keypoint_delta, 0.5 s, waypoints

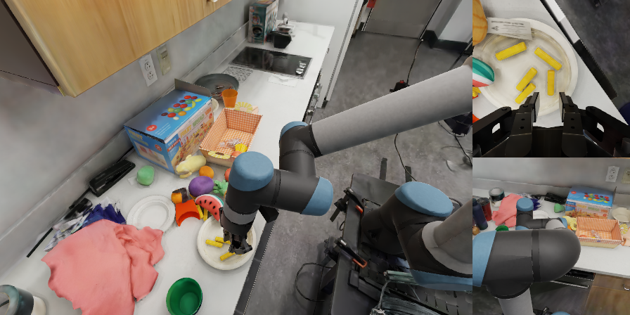R -16 596 230, -15 98 -8, 48 0 -88, 26. Camera 685, 0 74 67, 100 0 0

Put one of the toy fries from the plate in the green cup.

R499562497497500503500500495
